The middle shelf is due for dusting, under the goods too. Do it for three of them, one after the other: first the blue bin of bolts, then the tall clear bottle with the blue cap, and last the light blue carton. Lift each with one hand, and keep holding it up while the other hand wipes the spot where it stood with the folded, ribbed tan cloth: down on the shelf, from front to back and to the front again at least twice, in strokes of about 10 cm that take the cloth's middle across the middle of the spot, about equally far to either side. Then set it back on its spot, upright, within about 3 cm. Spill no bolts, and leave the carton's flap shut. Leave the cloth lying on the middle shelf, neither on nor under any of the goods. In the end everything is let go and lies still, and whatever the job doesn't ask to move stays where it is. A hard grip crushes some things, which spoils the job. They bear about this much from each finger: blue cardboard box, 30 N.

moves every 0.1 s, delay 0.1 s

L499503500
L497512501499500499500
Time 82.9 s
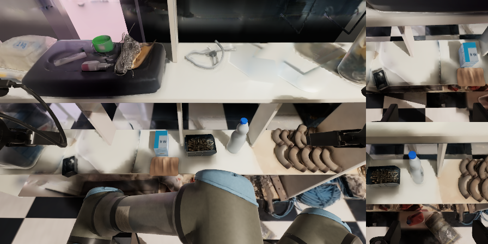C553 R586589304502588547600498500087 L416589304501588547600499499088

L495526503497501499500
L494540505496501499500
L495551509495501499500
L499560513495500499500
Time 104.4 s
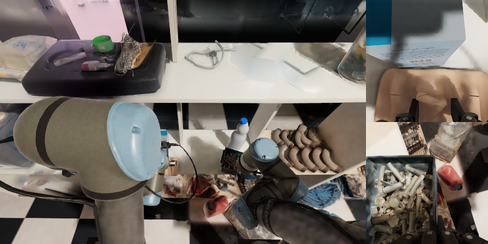C553 R565692320505599511467512406004 L474713340500594534600500500042

R503498501
R503498501501501501496
R502498500
R502498500
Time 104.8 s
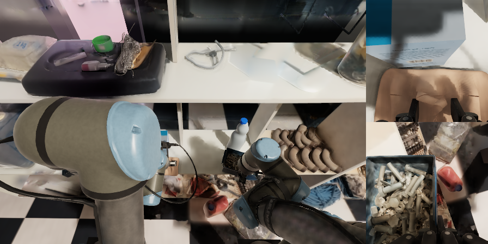C553 R566692320505599511466512407004 L474713340500594534600500500042

R502499500
R503499501500501500496
R503499500
R503498500
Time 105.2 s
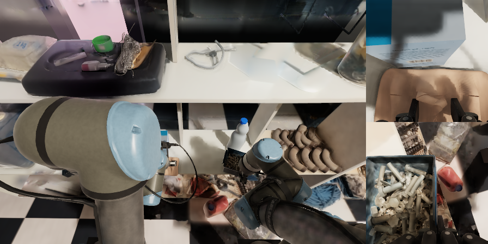C553 R567692320505599511465512407004 L474713340500594534600500500042

R502498500
R503498500501501500496
R503499500
R503499500
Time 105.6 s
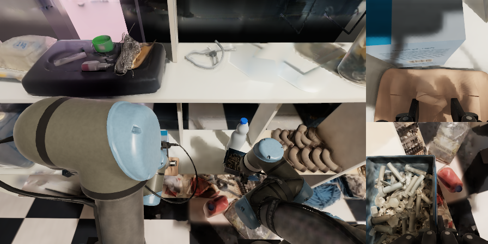C553 R568691319505599511465512407004 L474713340500594534600500500042

hold
hold
R500499502
R500499502
hold
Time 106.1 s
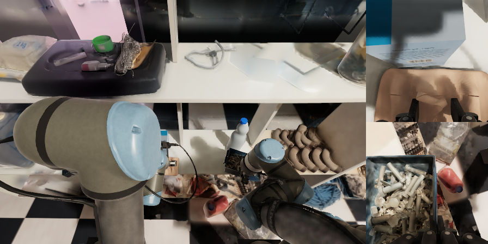C553 R568691319505599511464512407004 L474713340500594534600500500042

hold
hold
L512500501
L541500501
L568500498
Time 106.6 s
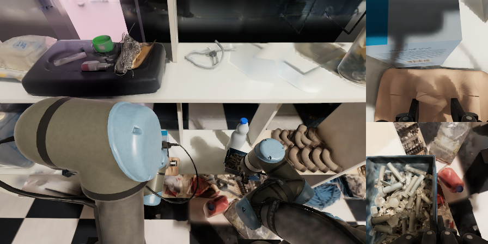C553 R568691320505599511464513407004 L479713340500594534600500500042

L565499495
L535500496
L510500499
hold
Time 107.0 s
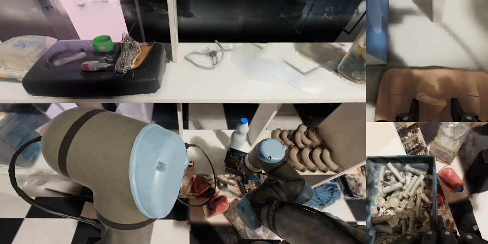C553 R568691320505599512464513407004 L495713339500594534600500500042

hold
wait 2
L507500506
L527502519
L552503533
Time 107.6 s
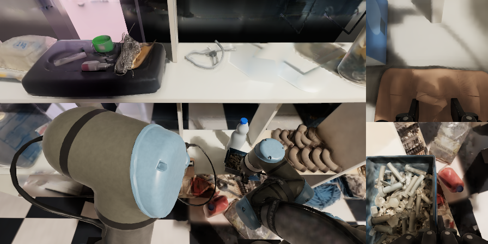C553 R568691320505599512464513407004 L498713341500594534600500500042

L570502539
L570500534
L552499522
L525499509
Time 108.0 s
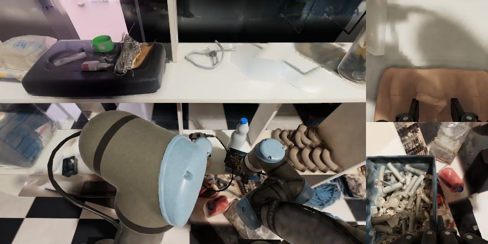C553 R568691320505599512464513407004 L522713354500594534600500500042

L506500501
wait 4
L500501506
L500502512
L500503518
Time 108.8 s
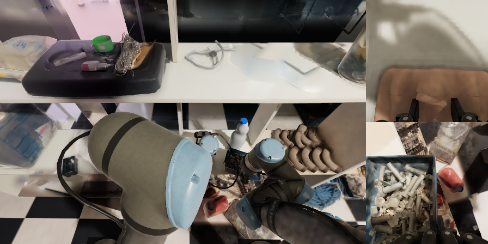C553 R568691320505599512464513407004 L524714356500594534600500500042

L500503517
L500502517
L500502516
L500502516
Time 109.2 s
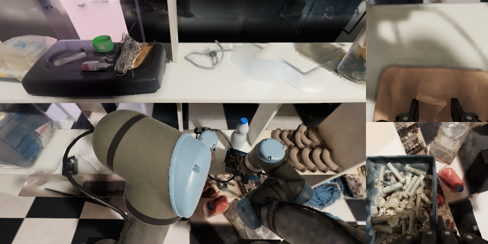C553 R568691320505599512464513407004 L524714362500594534600500500042

L499501516
L499501516
L499501516
L500501516
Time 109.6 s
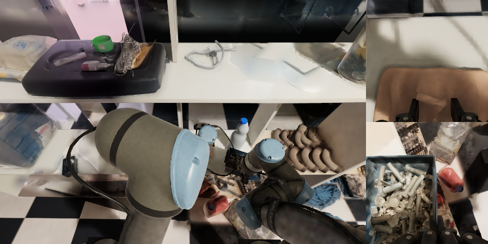C553 R568691320505599512464513407004 L524714368500594534600500500042

L500501515
L500501516
L500501516
L499501517
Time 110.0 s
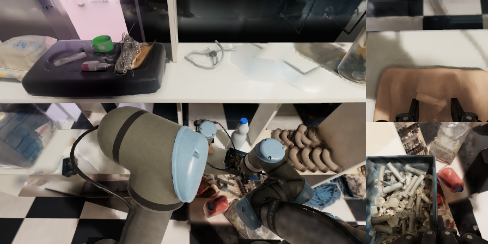C553 R568691320505599512464513407004 L524714374500594534600500500042

L500501516
L500501516
L500501515
L499501504
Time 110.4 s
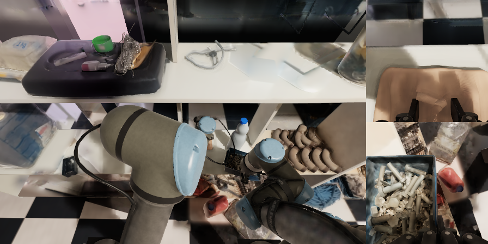C553 R568691320505599512464513407004 L524714380500594534600500500042

L499501492
L499501483
L500501482
L500501482
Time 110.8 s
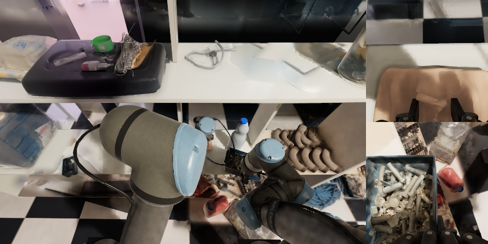C553 R568691320505599512464513407004 L524714376500594534600500500042

L500501483
L500501483
L500501483
L500500482
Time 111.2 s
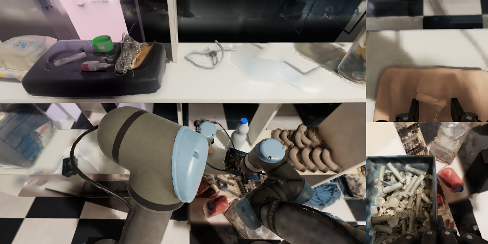C553 R568691320505599512464513407004 L524714371500594534600500500042

L499500481
L499500482
L500500483
L500500484
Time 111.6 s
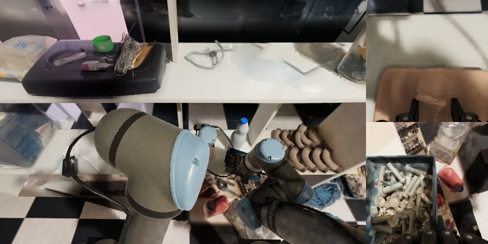C553 R568691320505599512464513407004 L524714364500594534600500500042

L500500483
L500500483
L500500483
L500500483
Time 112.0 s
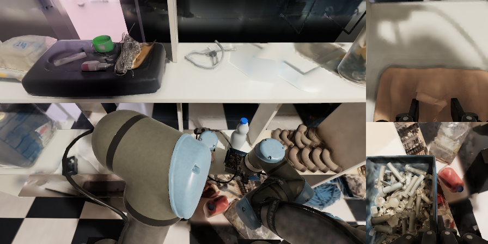C553 R568691320505599512464513407004 L524714359500594534600500500042

L500500483
L500500495
L500500508
L500500517
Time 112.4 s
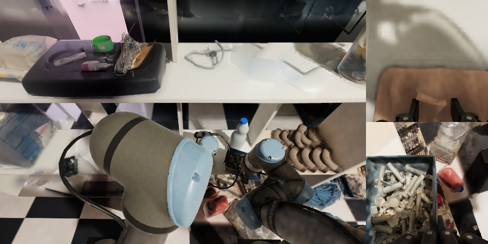C553 R568691320505599512464513407004 L524714356500594534600500500042

L500501517
L500502517
L500502516
L500502516
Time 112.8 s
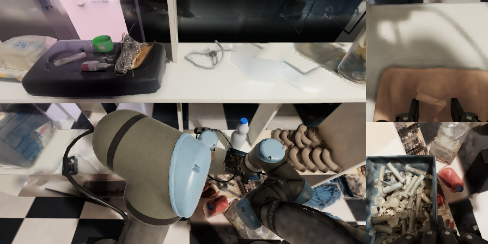C553 R568691320505599512464513407004 L524714362500594534600500500042

L499502515
L499501516
L499501516
L500501516
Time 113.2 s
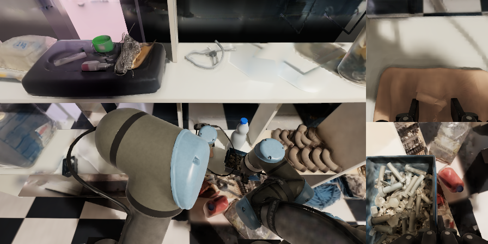C553 R568691320505599512464513407004 L524714368500594534600500500042

L500501516
L500501515
L500501516
L500501516
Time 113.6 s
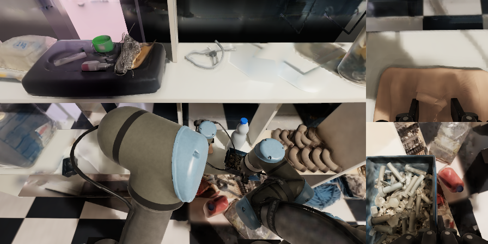C553 R568691320505599512464513407004 L524714374500594534600500500042

L499501517
L499501516
L500501516
L500501504
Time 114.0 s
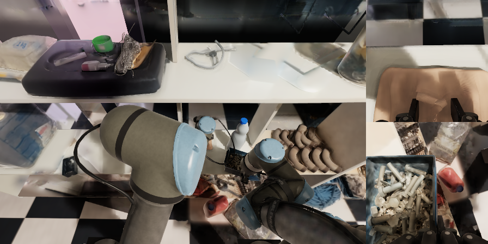C553 R568691320505599512464513407004 L524714380500594534600500500042

L500501492
L499501483
L500501482
L499501482
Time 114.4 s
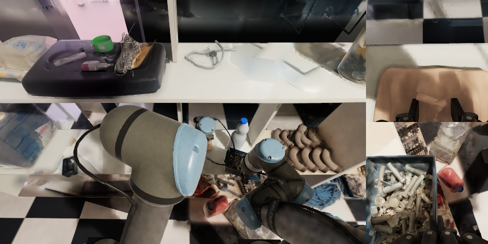C553 R568691320505599512464513407004 L524714376500594534600500500042

L500501483
L500501482
L500501482
L499501482
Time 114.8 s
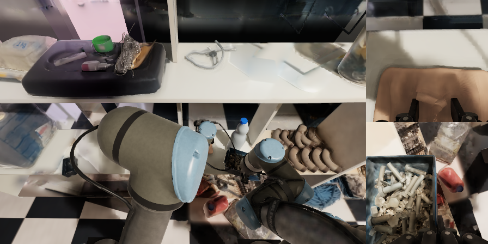C553 R568691320505599512464513407004 L524714370500594534600500500042

L499500482
L500500482
L500500483
L500501485
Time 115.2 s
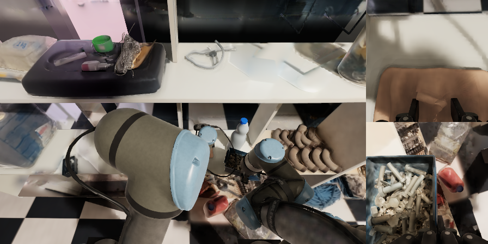C553 R568691320505599512464513407004 L524714364500594534600500500042

L500500486
L500500487
L500500488
L500500489
